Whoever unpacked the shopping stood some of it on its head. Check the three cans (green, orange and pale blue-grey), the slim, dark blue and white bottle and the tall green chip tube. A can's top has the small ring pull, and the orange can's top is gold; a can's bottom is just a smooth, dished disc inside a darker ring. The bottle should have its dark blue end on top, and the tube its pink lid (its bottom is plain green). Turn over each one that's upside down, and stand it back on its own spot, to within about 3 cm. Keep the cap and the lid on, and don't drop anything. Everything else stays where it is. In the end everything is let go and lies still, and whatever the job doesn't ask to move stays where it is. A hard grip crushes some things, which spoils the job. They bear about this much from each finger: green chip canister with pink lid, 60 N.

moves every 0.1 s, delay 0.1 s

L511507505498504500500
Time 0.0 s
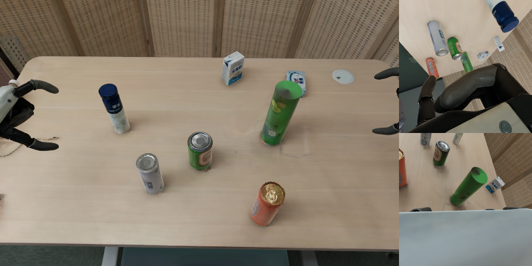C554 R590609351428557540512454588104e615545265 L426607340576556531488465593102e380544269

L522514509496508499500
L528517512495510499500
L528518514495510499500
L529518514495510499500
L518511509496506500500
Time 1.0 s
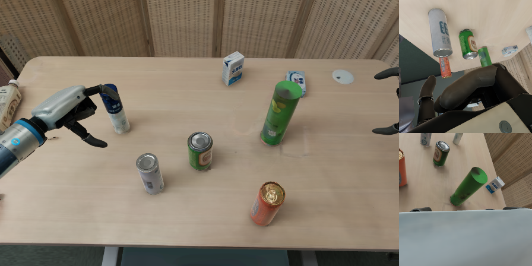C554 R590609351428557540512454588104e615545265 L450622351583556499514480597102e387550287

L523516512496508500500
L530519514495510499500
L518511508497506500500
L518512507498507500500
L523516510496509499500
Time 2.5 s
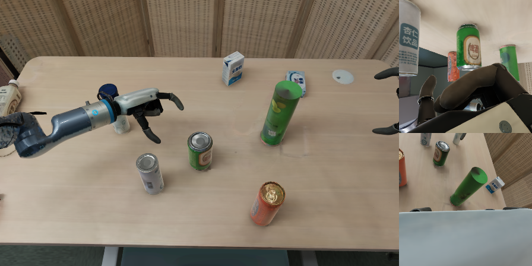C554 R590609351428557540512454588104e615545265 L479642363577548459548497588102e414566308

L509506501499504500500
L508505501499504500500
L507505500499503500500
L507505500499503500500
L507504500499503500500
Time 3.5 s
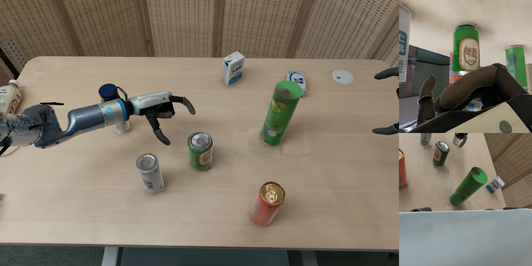C554 R590609351428557540512454588104e615545265 L484645364574547452554500584102e422573308

hold
hold
L509507494500500500485
L517514489500500500485
L514510491
L510509495
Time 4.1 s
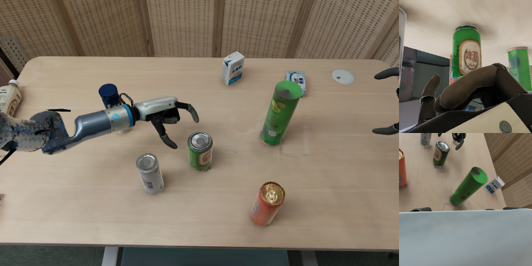C554 R590609351428557540512454588104e615545265 L489649360574547452555500584089e424575308

L511510496
L513511492
L509508495
L506506497
L505505497
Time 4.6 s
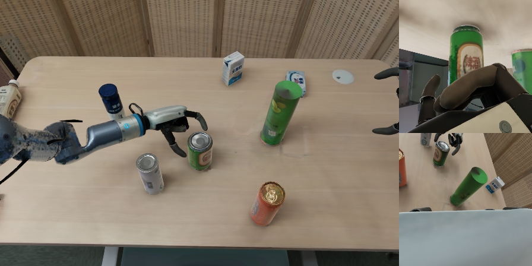C554 R590609351428557540512454588104e615545265 L494653357574547452555500584089e427578307

L504504498
L504504498
L504505498
L504505498
L503503499
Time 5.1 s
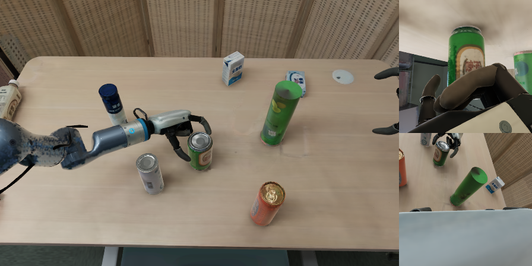C554 R590609351428557540512454588104e615545265 L497656355574547452555500584089e428580306

hold
hold
hold
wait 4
L499500500500500500460
L499500500500500500460
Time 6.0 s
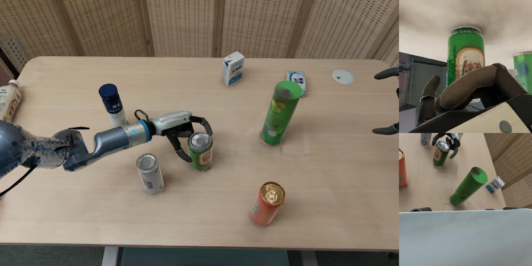C554 R590609351428557540512454588104e615545265 L497656355574547452554500584065e428581305

L500500500500500500460
L500500500500500500460
L500500500500500500460
L499491500
L499483500501500502490
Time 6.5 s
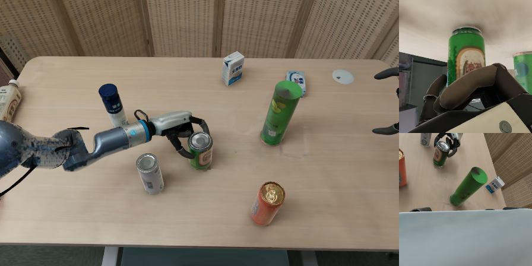C554 R590609351428557540512454588104e615545265 L497656355573548452555501584065e426578306

L497481504505500508490
L495482507509499513490
L495487507508498514490
L495491506507498514490
L494494505508498514490
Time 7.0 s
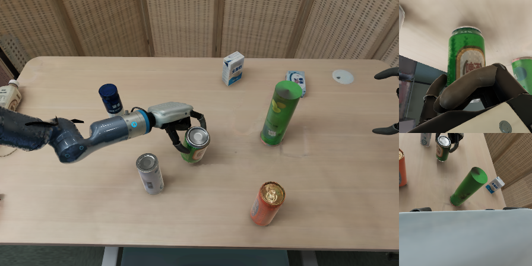C554 R590609351428557540512454588104e615545265 L493650357558572461555501583065e417564311

L495494504508498513490
L496496504508497513490
L496497504508497514490
L497498505508497513490
L495499506509497514490
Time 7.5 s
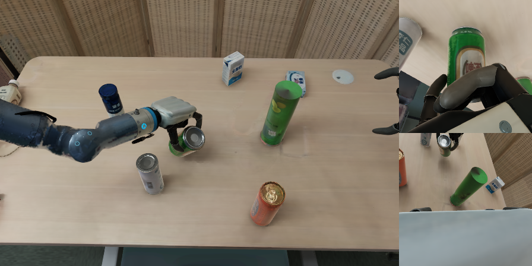C554 R590609351428557540512454588104e615545265 L490650358535591476554501584065e418558313

L494502505509498515490
L496503504509499515490
L496505504510499515490
L496505504510498515490
L495506504510499515490
